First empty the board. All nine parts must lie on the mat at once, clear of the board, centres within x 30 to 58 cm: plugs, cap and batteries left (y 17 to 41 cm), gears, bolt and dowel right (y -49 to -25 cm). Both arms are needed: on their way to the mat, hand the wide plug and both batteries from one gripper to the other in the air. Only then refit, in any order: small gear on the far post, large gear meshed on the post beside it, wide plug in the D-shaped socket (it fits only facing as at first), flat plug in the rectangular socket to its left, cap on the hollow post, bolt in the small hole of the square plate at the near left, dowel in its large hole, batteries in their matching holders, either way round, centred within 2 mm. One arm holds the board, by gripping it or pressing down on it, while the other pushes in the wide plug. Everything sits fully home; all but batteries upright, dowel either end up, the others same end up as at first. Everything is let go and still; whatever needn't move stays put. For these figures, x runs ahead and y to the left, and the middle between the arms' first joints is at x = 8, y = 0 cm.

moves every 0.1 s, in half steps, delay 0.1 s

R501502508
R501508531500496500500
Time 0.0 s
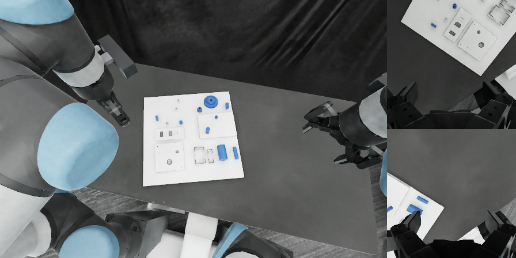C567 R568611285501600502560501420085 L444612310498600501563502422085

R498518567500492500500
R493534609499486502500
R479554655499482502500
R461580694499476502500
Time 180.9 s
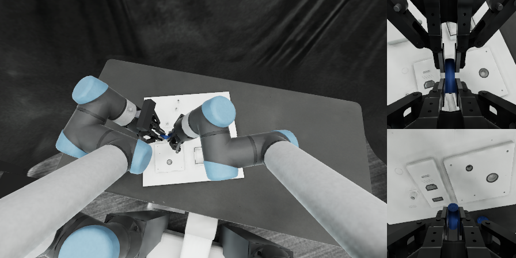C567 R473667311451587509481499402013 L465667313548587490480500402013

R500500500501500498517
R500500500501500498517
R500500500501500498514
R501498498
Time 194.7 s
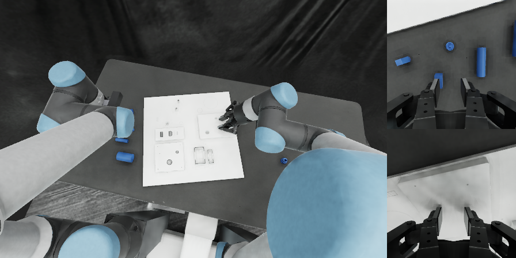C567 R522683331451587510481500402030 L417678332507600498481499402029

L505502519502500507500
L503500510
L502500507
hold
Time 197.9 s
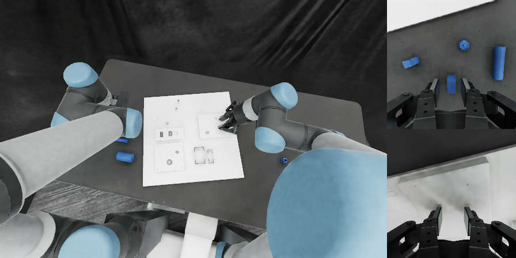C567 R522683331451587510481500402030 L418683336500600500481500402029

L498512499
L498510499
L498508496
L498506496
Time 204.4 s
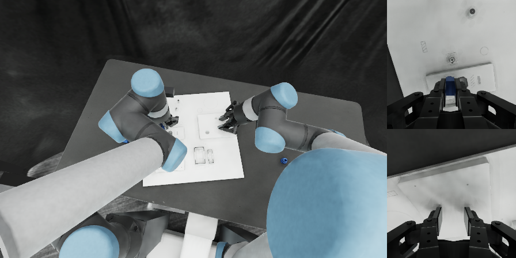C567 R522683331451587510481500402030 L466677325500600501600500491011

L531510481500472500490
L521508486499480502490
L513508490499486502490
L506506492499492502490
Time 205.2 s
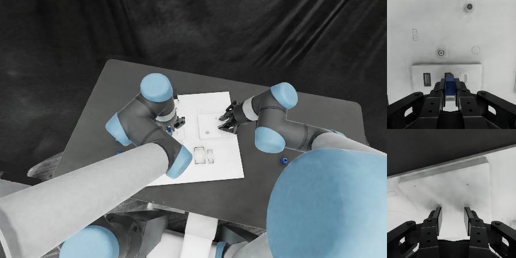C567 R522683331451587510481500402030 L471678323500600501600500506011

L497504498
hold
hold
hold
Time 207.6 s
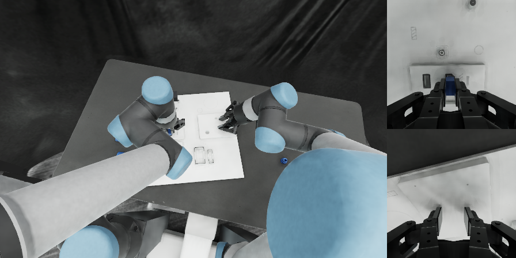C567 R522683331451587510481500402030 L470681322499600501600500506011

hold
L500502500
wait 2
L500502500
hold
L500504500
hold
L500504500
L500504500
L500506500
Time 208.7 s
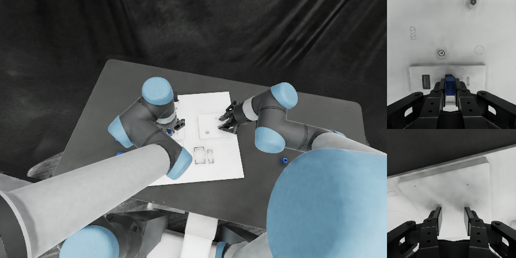C567 R522683331451587510481500402030 L470681322499600501600500506011

L500506500
L500506500
L500506500
L500506500
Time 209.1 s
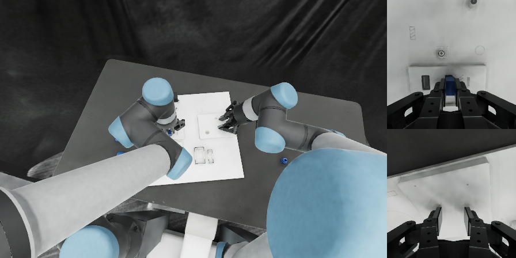C567 R522683331451587510481500402030 L470682322499600501600500506011

L500506500
L500506500
L500506500
L500506500
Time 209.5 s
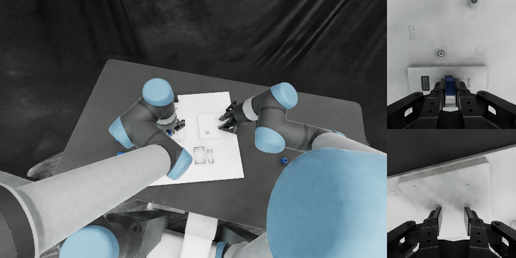C567 R522683331451587510481500402030 L470683322499600501600500506011

L500504500
hold
L500504500
hold
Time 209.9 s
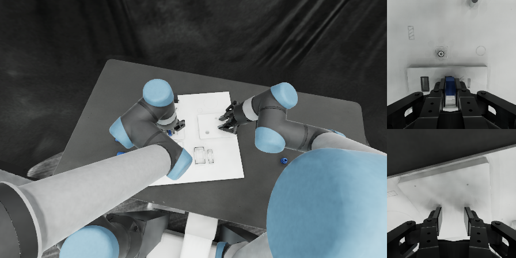C567 R522683331451587510481500402030 L470683322500600501600500506011

L500500500
hold
L500498500
L498496499
L498494499
L498494499
L498496499
L500496500
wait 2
L500496500500500500515
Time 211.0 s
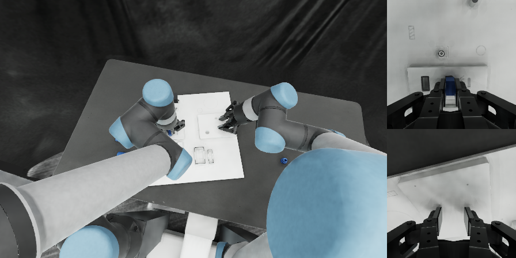C567 R522683331451587510481500402030 L470683322499600501600501506011

L500496500500500500515
L500496500500500500515
L500496500500500500515
L500496500500500500507
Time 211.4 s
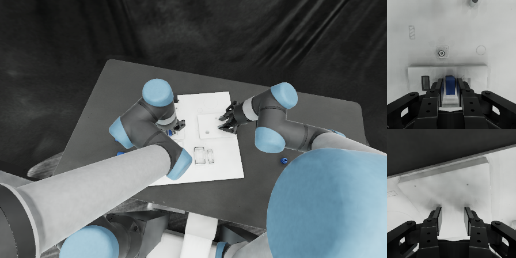C567 R522683331451587510481500402030 L470683322499600501600501506023

hold
L502488501
L502482501
L500466503
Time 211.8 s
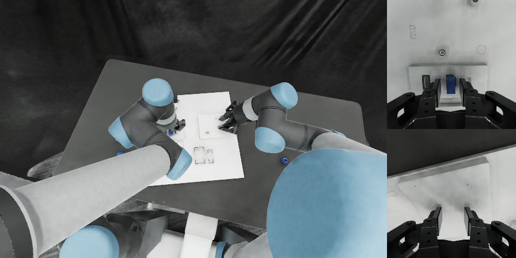C567 R522683331451587510481500402030 L470682322499600500600501506026

L499452502500498500500
L492446507
L484446510500496500500
L478452515
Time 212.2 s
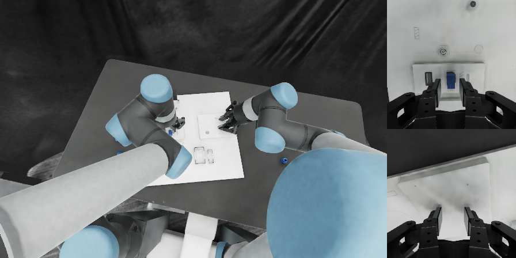C567 R522683331451587510481500402030 L470678322499600500600501507026

L471458520501496498500
L476472517
L483482512
L489490507
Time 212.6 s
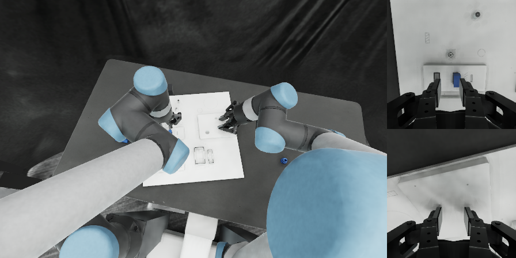C567 R522683331451587510481500402030 L467673324499600501600501508026

L495496503
hold
hold
hold
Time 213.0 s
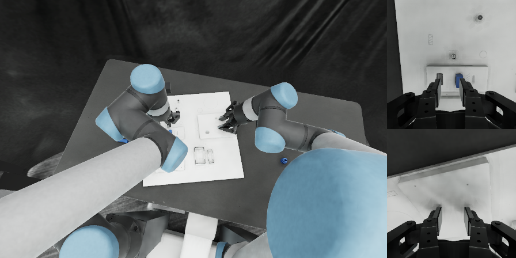C567 R522683331451587510481500402030 L466672325500600501600500508026

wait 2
L489502514
L453508547500498500500
L400518587
L340528621497496500500
L294538638
L325534608
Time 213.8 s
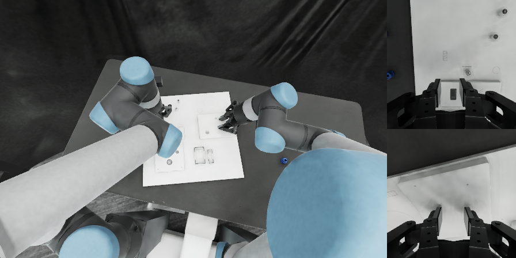C567 R522683331451587510481500402030 L456673334500600501600500509026

L320536595498496499500
L353532570
L394524546
L432518528
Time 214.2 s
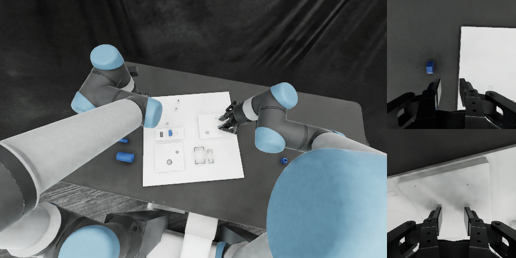C567 R522683331451587510481500402030 L435677346500600500599500511026

L463510514
L482508506
L492506501
L497504500
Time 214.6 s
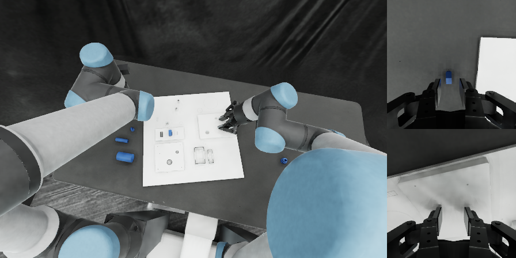C567 R522683331451587510481500402030 L429678349501600500599499511026

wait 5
L501502498
L501504498
L501506498
L500508500
L498508499
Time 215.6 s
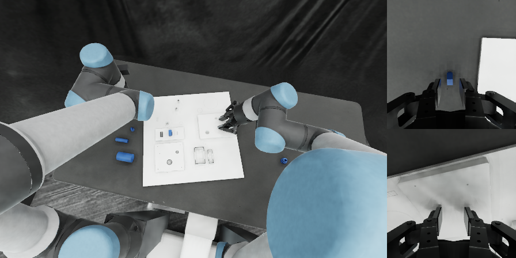C567 R522683331451587510481500402030 L428679349501600500599499511026

L500510497
L500510497
L500510497
L500510497
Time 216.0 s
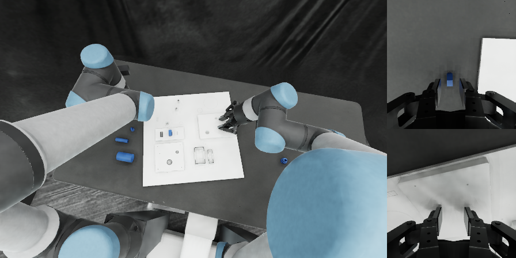C567 R522683331451587510481500402030 L428680349501600500599499511026

L500510497
L500510497499498502500
L500510497
L500510497
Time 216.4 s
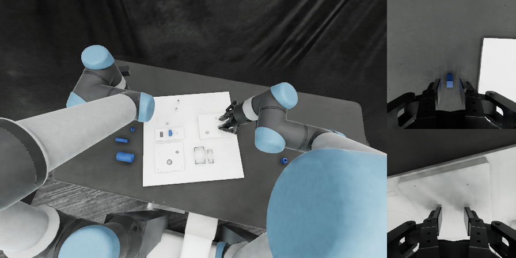C567 R522683331451587510481500402030 L428681349500600500599500512026

L498510499
L498510499
L498510499
L500510497
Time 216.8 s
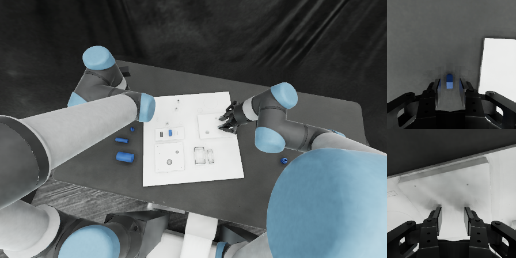C567 R522683331451587510481500402030 L428682349500600500599500512026

L500510497
L500510497
L500510497
L498510499
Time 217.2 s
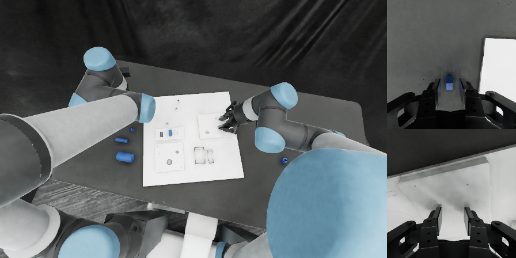C567 R522683331451587510481500402030 L428683349500600500599500512026

L498510499
L498510499
L497512498
L498512496
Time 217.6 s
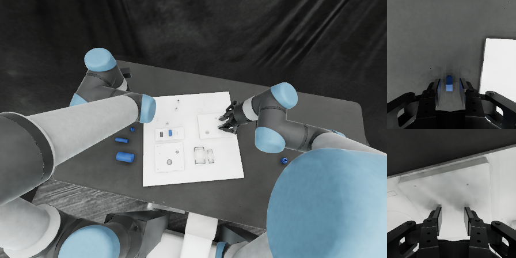C567 R522683331451587510481500402030 L428683349500600500599500512026

L498512496
L498510496
L498510499
L498506499
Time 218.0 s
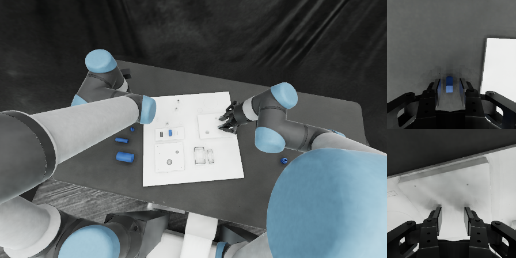C567 R522683331451587510481500402030 L428685349500600500599500512026

L498506499
L498504499
hold
hold
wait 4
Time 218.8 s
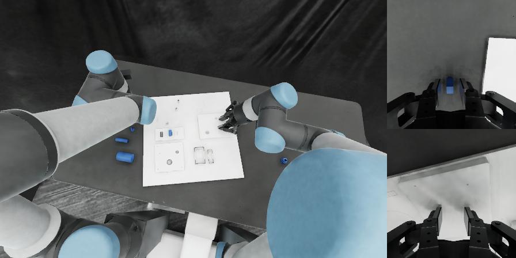C567 R522683331451587510481500402030 L428685349500600500599500512026

L500498500500498500474
L500498500500498500474
L500498500500498500474
hold
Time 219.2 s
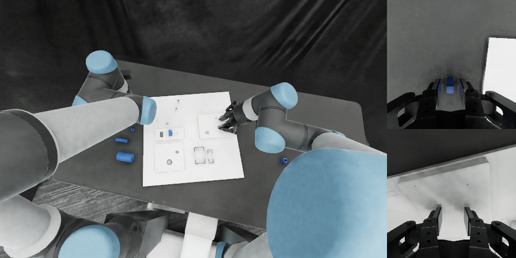C567 R522683331451587510481500402030 L428686349500600500599500513019

L500498500500500500488
L500496500500500500491
L500486500500500500491
L500476500501500498491
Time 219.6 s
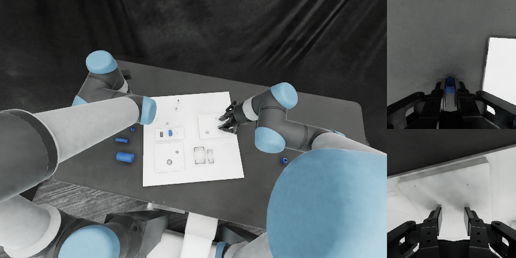C567 R522683331451587510481500402030 L428685349500600499599500513009

L502456501
L502440501501502498491
L508434496501504498491
L515432491
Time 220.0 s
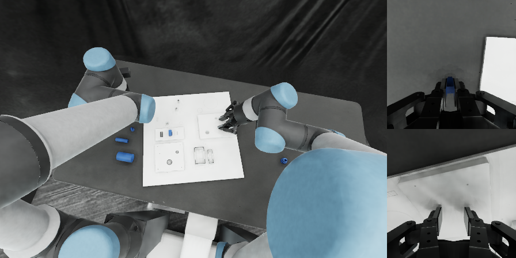C567 R522683331451587510481500402030 L428681348500600499599500513009

L522438485500506500491
L529446480500506500491
L525462484
L519476489
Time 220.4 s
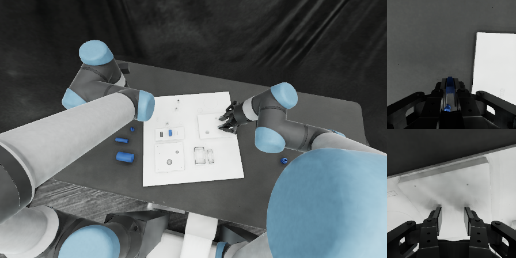C567 R522683331451587510481500402030 L430674347500600499599500511009

L511486493
L505494497
L504496498
hold
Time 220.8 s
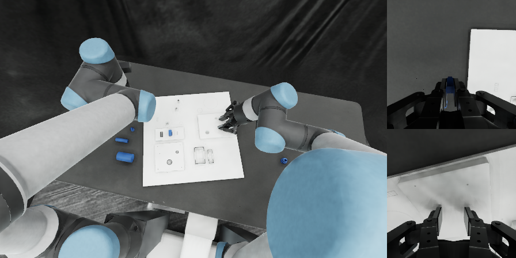C567 R522683331451587510481500402030 L432672346500600499599500510009

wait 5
L520506488
L571516459500502500491
L630530414500504500491
L672542373500506500491
L681546350502506501491
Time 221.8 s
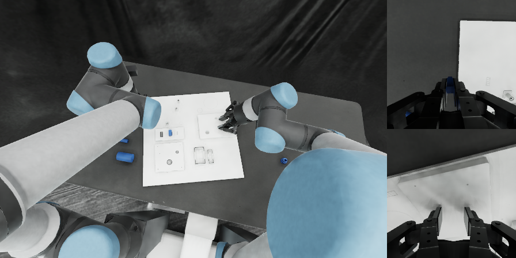C567 R522683331451587510481500402030 L440673341500600499600500509009

L652542360
L605530397
L561518436
L532508466
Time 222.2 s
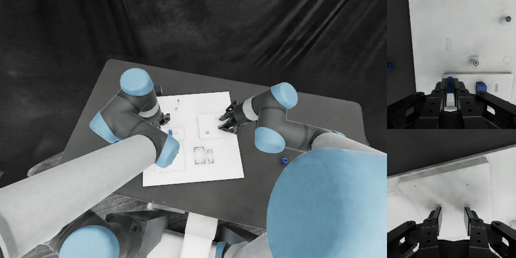C567 R522683331451587510481500402030 L458678325499600500600501507009

L514504486
L505502494
L502500497
hold
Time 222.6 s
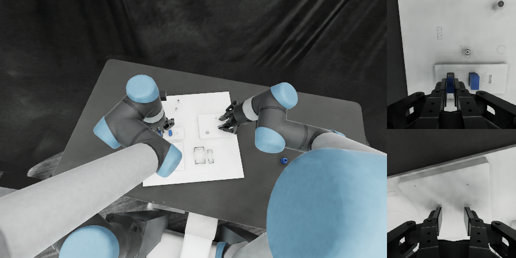C567 R522683331451587510481500402030 L461679322499600500600501507009

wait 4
L499502502
L499504502
L499506502
L499506502
L500508500
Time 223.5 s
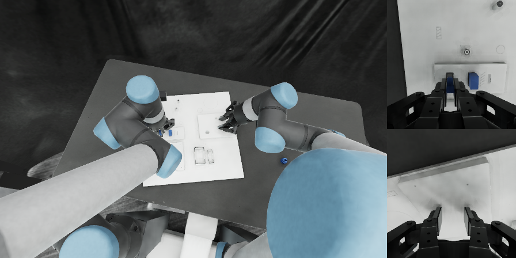C567 R522683331451587510481500402030 L461679322500600500600500507009

L498508499
L498510499
L498508499
L498510499
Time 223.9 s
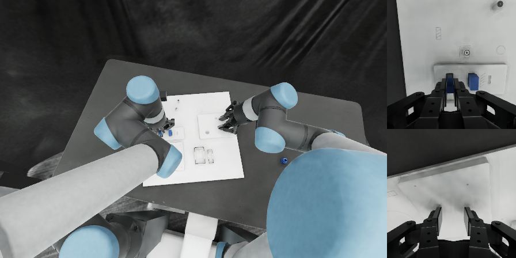C567 R522683331451587510481500402030 L461680322500600500600500507009

L498508499
L498508499
L498508499
L498508499
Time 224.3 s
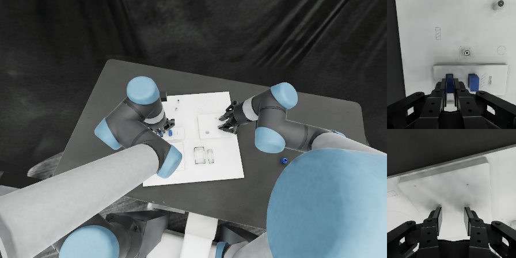C567 R522683331451587510481500402030 L461680322500600500600500507009

L498508499
L498506499
L498506499
L498506499
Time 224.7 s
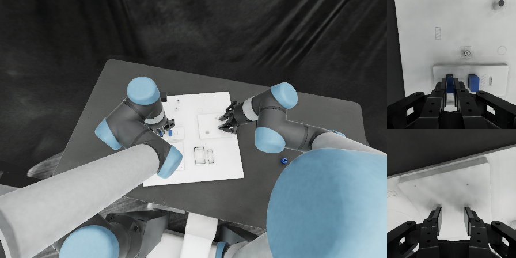C567 R522683331451587510481500402030 L461681322500600500600500507009

L498506499
L498506499
L498504499
L498504499
hold
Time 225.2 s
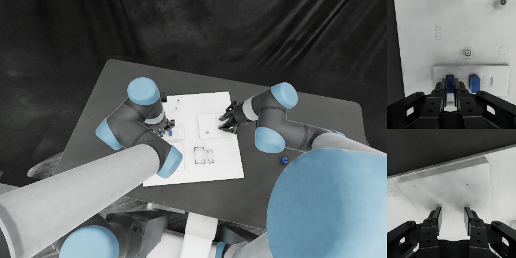C567 R522683331451587510481500402030 L461682322499600500600501507009

hold
hold
L500500500
L500502500
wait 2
L500504500
L500504500
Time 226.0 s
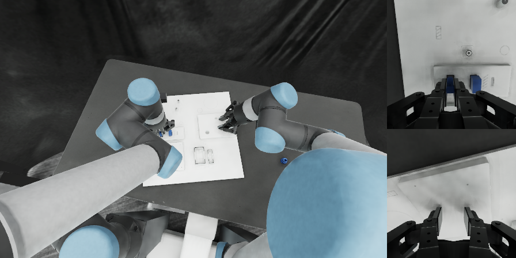C567 R522683331451587510481500402030 L461682322499600500600501507009

L500506500
L500506500
L500506500
L500506500
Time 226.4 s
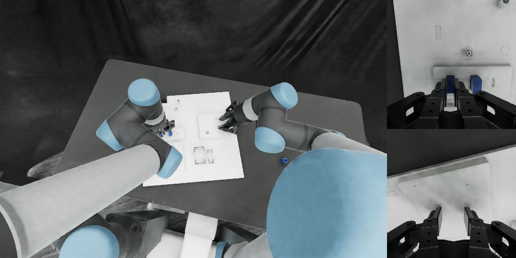C567 R522683331451587510481500402030 L461683322499600500600501507009

L500506500
L500504500
L500504500
hold
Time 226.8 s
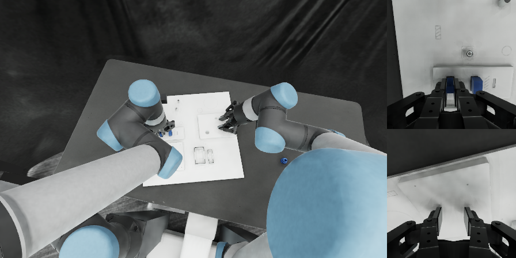C567 R522683331451587510481500402030 L461684322499600500600501507009

L500502500
L500502500
L500502500
L500504500
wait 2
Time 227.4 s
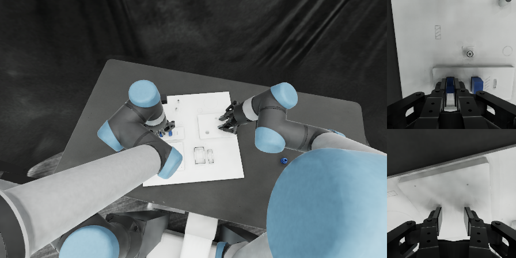C567 R522683331451587510481500402030 L461684322499600500600501507009

L500500500
hold
L500498500
hold
L498498499500500500515
L498498499500500500515
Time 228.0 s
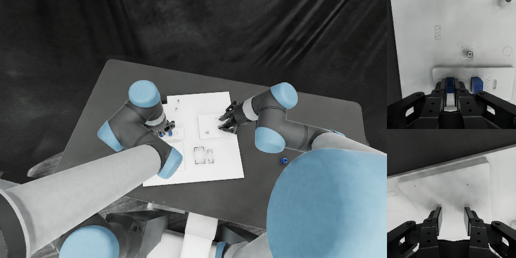C567 R522683331451587510481500402030 L461684322500600500600500507009

L500498500500500500515
L500498500500500500515
L500496500500500500506
hold
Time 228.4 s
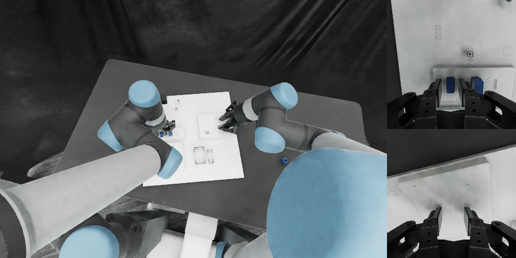C567 R522683331451587510481500402030 L461684322499600500600501507024

L500488500
L502482501
L502466501
L502452501
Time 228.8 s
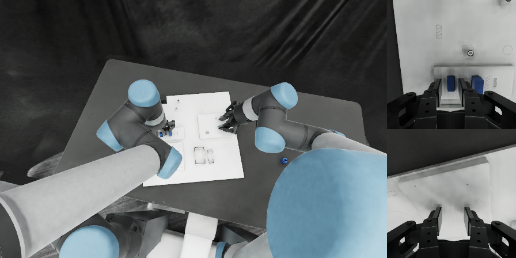C567 R522683331451587510481500402030 L461683322499600500600501507024

L492446504
L485444506
L474450507
L467458509
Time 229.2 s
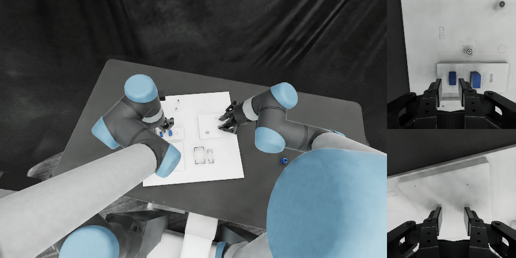C567 R522683331451587510481500402030 L460677322499600500600501507024

L473470509
L482480506
L491488505
L496494505
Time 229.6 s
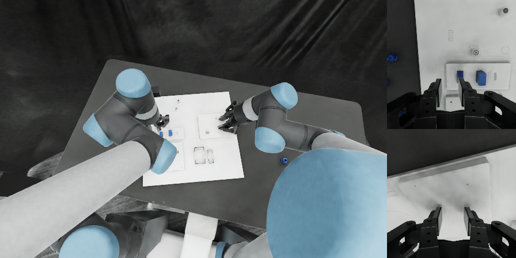C567 R522683331451587510481500402030 L457673323499600500600501507024

L500496503
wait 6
L468510511
L397528530
L326546543
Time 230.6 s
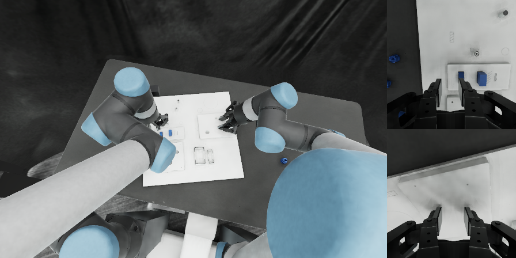C567 R522683331451587510481500402030 L455673323500600500600500507024

L305552539
L341544527
L393532512
L439520503
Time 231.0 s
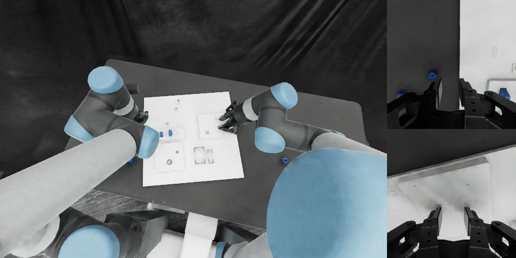C567 R522683331451587510481500402030 L436678329500600501600500507024

L468512498
L484508498
L492506497
L495506496
